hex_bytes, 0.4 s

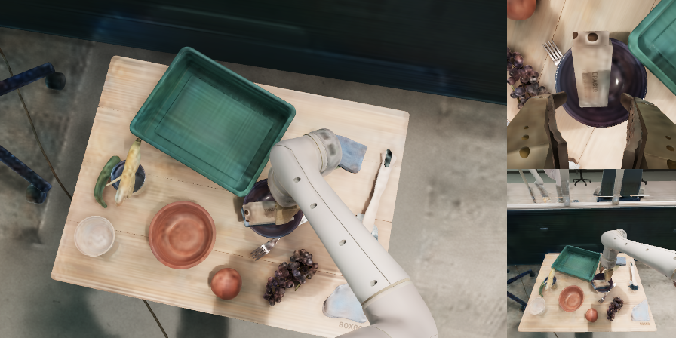R 56 1263 190, -20 97 -16, -20 12 97, 76. Camera 1407, 1 98 21, 100 -1 0

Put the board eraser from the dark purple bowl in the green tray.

81581B83D8108147CD809
